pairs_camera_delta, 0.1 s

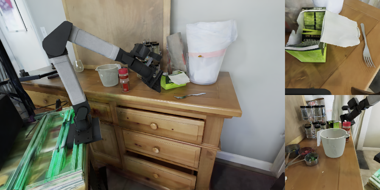R 70 -37 753, 76 40 51, 34 42 -84, 74. Camera 355, -8 -89 -46

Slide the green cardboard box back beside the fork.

position x=+11 y=-59 z=+16 rotation rx=+5.0 ry=+7.5 rz=-13.3 grip=-1
